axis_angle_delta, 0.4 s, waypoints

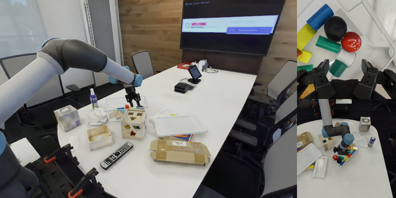R 765 203 97, -3 -35 -94, 3 -94 35, 65. Camera 65 -487 651, 70 55 -46, 62 -79 -1

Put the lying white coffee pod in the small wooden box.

position: -0.3 -1.8 -4.5; rotation: -0.15 0.77 0.62 0.3; gripper: 6.5
